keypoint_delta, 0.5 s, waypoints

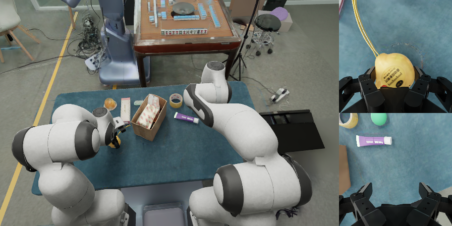R 182 861 576, 0 100 0, 93 0 -36, 85. L -323 1100 516, -1 100 -1, 57 0 -82, 67. Camera 1147, 1 83 55, 100 -1 0

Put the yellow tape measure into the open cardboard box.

R500500500 L529366510479500535525501469
